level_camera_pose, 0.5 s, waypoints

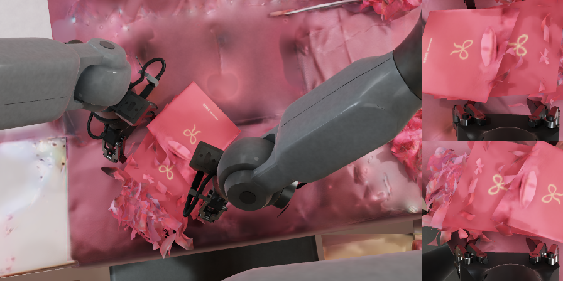R 3 1056 167, -18 98 7, 38 0 93, 85. L -137 1057 255, 13 98 -12, -56 -3 -83, 84. Camera 1076, 0 97 24, 100 0 0
R501764292482598507538500593085 L466764314513598488444497417084

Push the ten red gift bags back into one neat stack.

R519762305481598502505499600085 L456763309516598493476498403085
